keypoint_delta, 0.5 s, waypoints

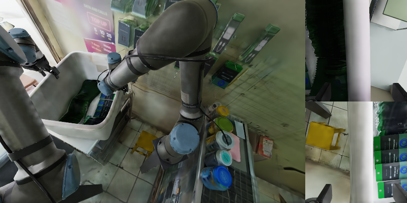R -136 693 556, 1 100 0, -100 1 9, 88. L -634 697 636, 1 100 0, -100 1 9, 87. Camera 663, 15 80 59, 98 -19 0

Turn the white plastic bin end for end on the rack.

R498503501497500501505500497 L501502500494500501504500502
